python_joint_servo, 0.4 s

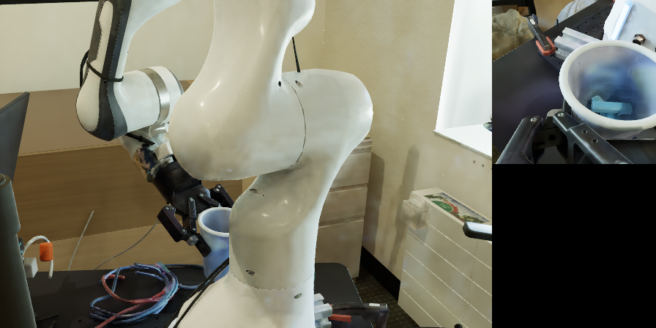R joints 119 12 2 -148 -12 107 -7, 191 65 120, -57 -57 -59, -72 69 2, 73. Camera -556 61 563, 93 -4 -37, -5 -100 0
arm.servo_j([2.082, 0.209, 0.037, -2.587, -0.213, 1.874, -0.118])
arm.gripper.move(0.073)

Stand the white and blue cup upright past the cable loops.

arm.servo_j([2.084, 0.472, 0.016, -2.435, -0.246, 1.862, -0.078])
arm.gripper.move(0.032)
